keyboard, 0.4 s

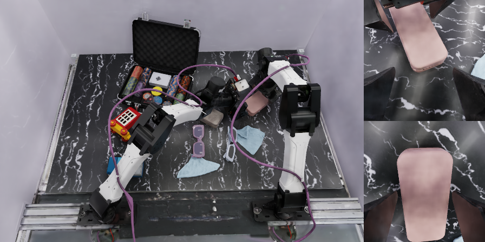R 339 929 667, 33 91 25, 63 -1 -78, 86. L 235 910 609, 90 34 27, 29 -1 -96, 87. Camera 965, -1 86 50, 100 2 0

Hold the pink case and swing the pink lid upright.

L> d11 f10 s1
